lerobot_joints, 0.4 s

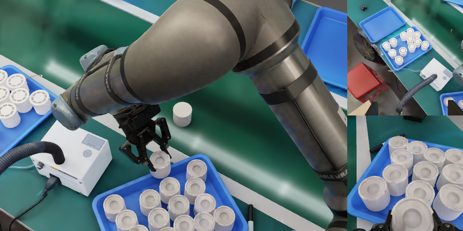R joints -58 -140 -90 -85 96 -175, 440 -73 86, -65 -29 -70, -41 91 1, 50. L joints -43 -53 -110 -85 71 43, 371 301 627, 47 3 -88, 1 -100 -3, 87. Camera -74 65 1057, 54 -18 -82, -32 -95 0
{"right_j1.pos": -57.8, "right_j2.pos": -139.9, "right_j3.pos": -90.4, "right_j4.pos": -85.2, "right_j5.pos": 95.8, "right_j6.pos": -174.8, "right_grip.pos": 58, "left_j1.pos": -43.3, "left_j2.pos": -53.1, "left_j3.pos": -110.0, "left_j4.pos": -85.3, "left_j5.pos": 71.1, "left_j6.pos": 42.5, "left_grip.pos": 100}

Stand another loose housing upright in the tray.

{"right_j1.pos": -57.0, "right_j2.pos": -138.2, "right_j3.pos": -97.9, "right_j4.pos": -79.4, "right_j5.pos": 96.4, "right_j6.pos": -174.2, "right_grip.pos": 39, "left_j1.pos": -43.3, "left_j2.pos": -53.1, "left_j3.pos": -110.0, "left_j4.pos": -85.3, "left_j5.pos": 71.1, "left_j6.pos": 42.5, "left_grip.pos": 100}
